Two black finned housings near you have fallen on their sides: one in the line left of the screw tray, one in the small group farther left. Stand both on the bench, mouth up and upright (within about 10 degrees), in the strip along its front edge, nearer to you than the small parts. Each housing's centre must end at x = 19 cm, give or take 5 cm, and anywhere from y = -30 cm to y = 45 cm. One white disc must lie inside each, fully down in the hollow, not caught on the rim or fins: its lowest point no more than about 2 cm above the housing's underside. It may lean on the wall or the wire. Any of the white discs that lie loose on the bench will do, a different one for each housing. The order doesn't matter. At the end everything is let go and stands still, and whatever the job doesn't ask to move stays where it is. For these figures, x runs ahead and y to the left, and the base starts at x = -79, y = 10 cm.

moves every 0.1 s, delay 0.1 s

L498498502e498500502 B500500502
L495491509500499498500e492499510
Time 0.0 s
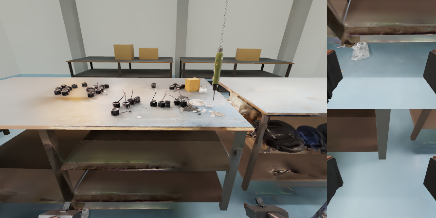C524 R618699386500564577600500500072e621658252 L385704381498569573600502501072e380657252 E500524

L489482517499497496500e484497520
L483472525499496496500e475493529
L478461531500496495500e468489537
L473452533499495494500e462483543
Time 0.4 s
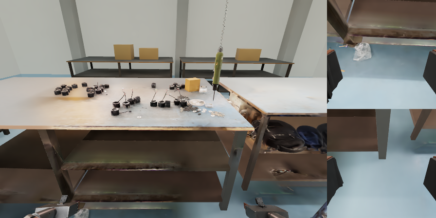C524 R618699386500564577600500500072e621658252 L378695388498571571600496506072e372654261 E500524

L470442534498494493500e458476548
L468431533497494493500e454468552
L467422529497494494500e451458552
L466413522497494495500e449449549
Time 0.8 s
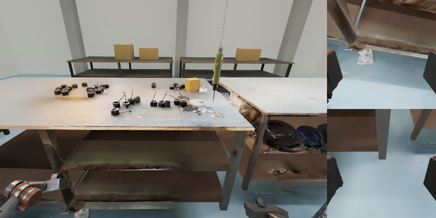C524 R618699386500564577600500500072e621658252 L365670400499575566598486517072e353641280 E500524

L465407511496494496500e449440544
L464402500495493497500e451433538
L463400488494493498500e453426530
L464400476494492499500e455422519
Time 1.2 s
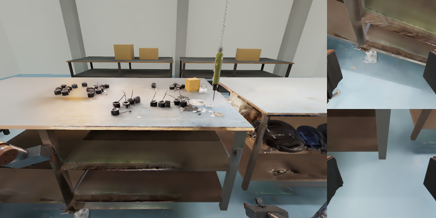C524 R618699386500564577600500500072e621658252 L350632399497581558595483528072e333615294 E500524

L464403463494491501500e459420508
L464408452494491503500e464422497
L464414442493490504500e468424488
L466422436493490504500e473430480
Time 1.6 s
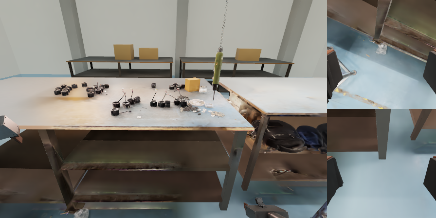C524 R618699386500564577600500500072e621658252 L333590376486588546589491544072e316581294 E500524

L469430433494489504500e478437473
L472440433495489505500e482445469
L476450435496490505500e486454467
L480460441496491504500e490463469
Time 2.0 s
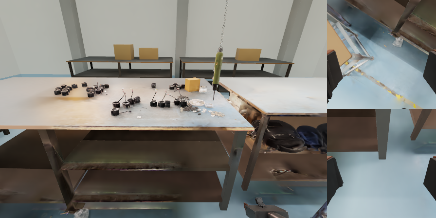C524 R618699386500564577600500500072e621658252 L323570351475590536583501556072e310561285 E500524

L485469451497492503500e493471474
L490478464498494502500e496480480
L494487479499497502500e498489488
L498495492e499495495
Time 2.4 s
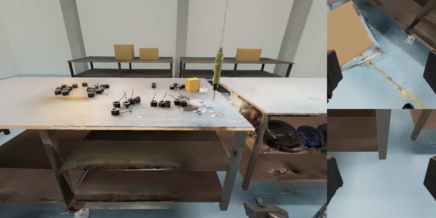C524 R618699386500564577600500500072e621658252 L318560335469590530577506563072e307552276 E500524

L500499498
hold
hold
hold
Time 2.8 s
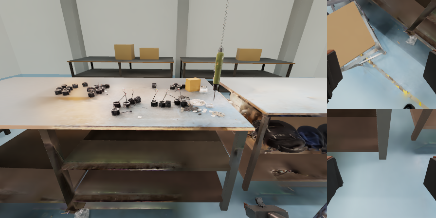C524 R619699386500564577600500500072e622658252 L319560335468590530577506563072e308551278 E500524

B504500495
B507499489
B511499483
B514499481
B515498479
B515498478
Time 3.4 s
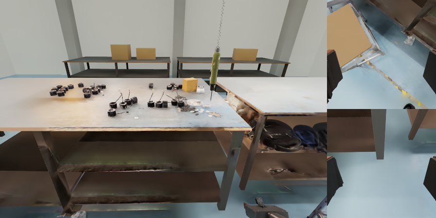C524 R620699383501564577600500499072e621657249 L319559335469590531578506562072e308550276 E500524

B515498478
B515498478
B515498478
B515498478
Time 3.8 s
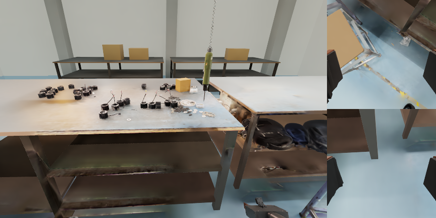C524 R621698387501564577600500499072e623657253 L320558338469590530578506563072e309550279 E500524

B515498478
B515498478
B515498478
B515498478
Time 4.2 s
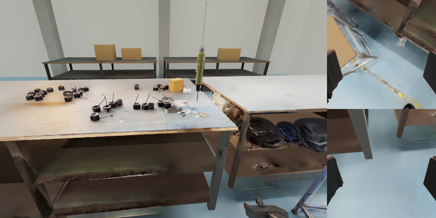C524 R619700383503564577600500496072e617658249 L317560342469590531579506561072e304551283 E500524

B515498478
B515498478
B515498478
B515498478
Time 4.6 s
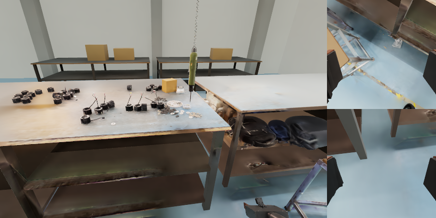C524 R620698384502564577600500498072e620656250 L319558338469590531578506562072e306549279 E500524

B515498477
B515498478
B516498478
B516498478
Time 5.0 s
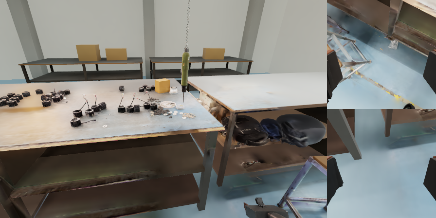C524 R617698386501564577600500499072e620657252 L317558335468590530577506563072e306550276 E500524

B516498478
B515498478
B515498478
B515498477
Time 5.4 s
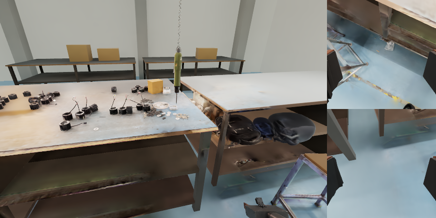C524 R620701383502564577600500498072e621660250 L319561337469590531578506562072e307553278 E500524

B515499477
B515499478
B515499478
B515498478
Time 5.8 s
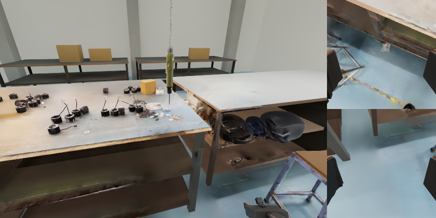C524 R623697384502564577600500497072e623656250 L322557340469590531579506561072e310549281 E500524

B515498478
B515498478
B515498478
B516498478
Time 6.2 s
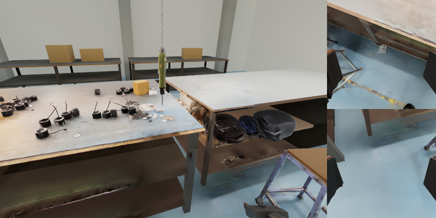C524 R620698386502564577600500498072e620656252 L319558341469590531579506562072e307549282 E500524

B516498478
B516498478
B515498477
B515498477
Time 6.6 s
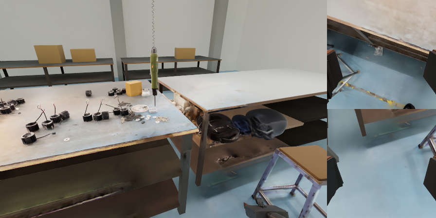C525 R619700382502564577600500498072e620659248 L319560335469590531578506562072e306552276 E500524

B515499478
B515499478
B515499478
B515498478
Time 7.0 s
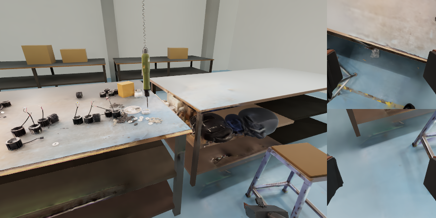C524 R615695389500564577600500500072e619654255 L316556336468590530577506563072e305547277 E500524

B515498478
B516498478
B516498478
B516499478
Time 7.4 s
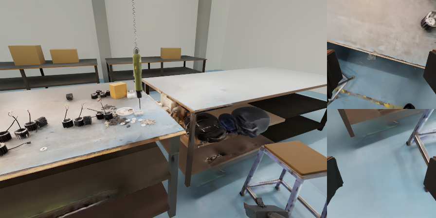C524 R620698386500564577600500500072e623657253 L320558334468590530577506563072e309550275 E500524

B515499478
B515499478
B515498478
B515498477
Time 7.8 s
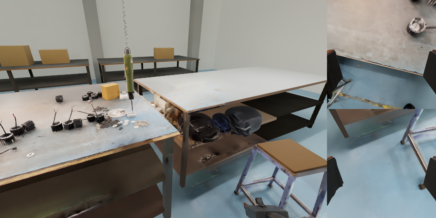C524 R617700387501564577600500498072e618658253 L316560340469590531578506562072e304551281 E500524

B515498477
B515499478
B515499478
B516499478
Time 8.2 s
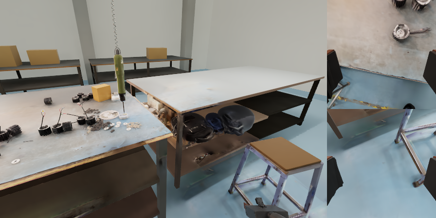C524 R616698385502564577600500497072e616657252 L315559341469590531579506561072e302550282 E500524

B516498478
B516498478
B516498478
B515499478
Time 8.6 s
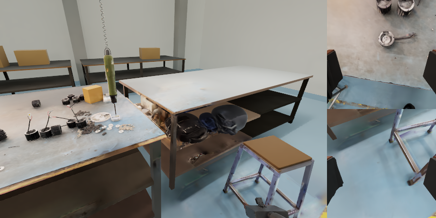C524 R621699386501564577600500498072e622658252 L320559339469590531578506562072e308551279 E500524

B515499478
B515499478
B515499478
B515498478
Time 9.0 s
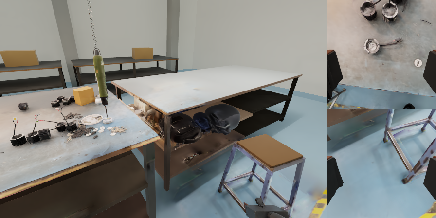C524 R619697385501564577600500499072e621656252 L319557337469590530578506562072e307549278 E500524

B515498478
B515498478
B516499477
B516499477
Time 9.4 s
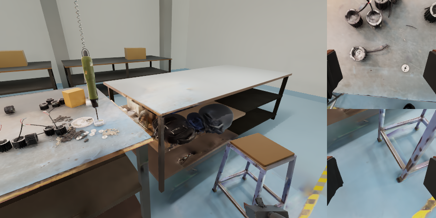C524 R621697383502564577600500497072e620655249 L320557340469590531579506561072e307548281 E500524

B516499478
B515499478
B515499478
B515499478
